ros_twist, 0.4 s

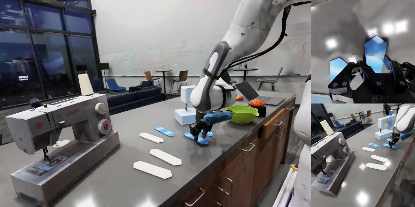R 438 -145 19, 17 -4 -98, 28 96 1, 49. Camera 31 491 414, 74 -63 -25, -66 -75 -7

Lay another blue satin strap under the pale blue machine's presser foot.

twist: {linear: {x: 0.058, y: -0.019, z: 0.225}, angular: {x: -0.01, y: -0.03, z: -0.24}}
gripper: {position: 0.009}
